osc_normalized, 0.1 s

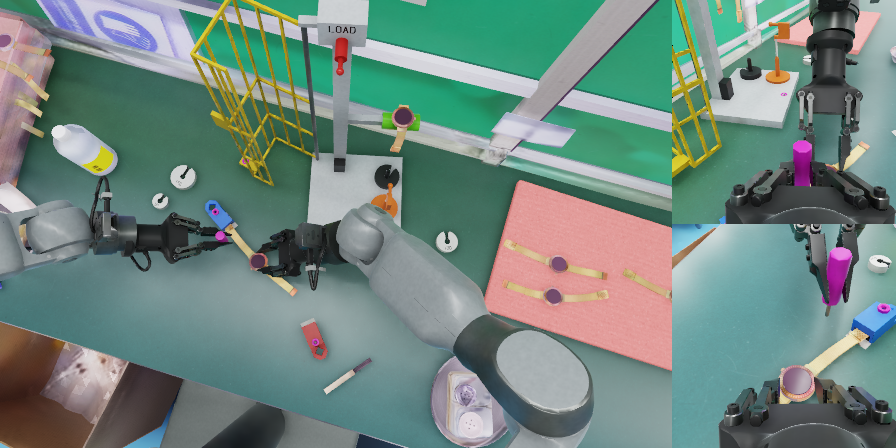R 402 60 18, -23 65 -72, 94 34 0, 37. L 417 123 89, 33 -78 -53, -92 -39 0, 17. Camera 295 -137 997, 23 7 -97, 28 -96 0

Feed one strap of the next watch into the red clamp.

[-0.005, -0.030, 0.004, 0.002, 0.000, -0.046, 1.00, -0.083, -0.065, 0.005, -0.006, -0.004, -0.035, 1.00]
